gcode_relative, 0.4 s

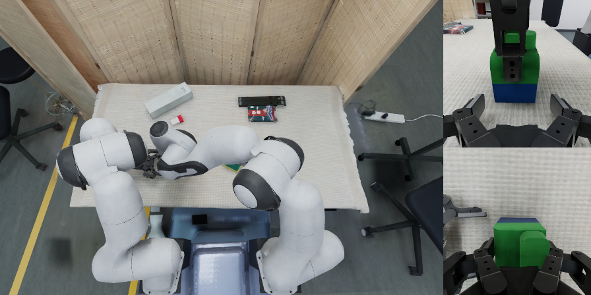R 415 219 59, -1 0 -100, 1 -100 0, 60. L 408 274 27, 0 -94 -35, -100 -1 2, 85. Camera 36 4 1104, 40 -1 -92, 0 -100 1

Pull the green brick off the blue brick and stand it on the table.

T1 G91 G1 X-0.1 Y-0.5 Z-1.1 A0.0 B0.0 C0.0 S19.5
T2 G91 G1 X1.1 Y-15.8 Z-4.7 A0.0 B-0.1 C0.1 S84.9
